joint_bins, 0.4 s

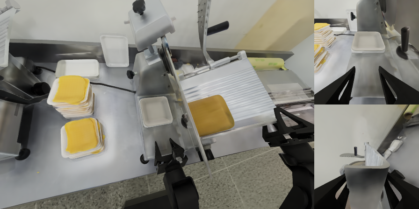R joints -22 12 -6 -115 -63 -41 29, 529 -303 314, 100 0 -1, -1 -47 -88, 68. L joints 31 -5 -60 88 11 61 -42, 528 16 131, 93 4 -37, 4 -100 0, 57. Camera 470 137 580, 44 -25 -86, -20 -96 18

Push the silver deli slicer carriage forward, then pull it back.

128 129 129 127 130 126 129 209 128 128 128 128 128 128 128 147
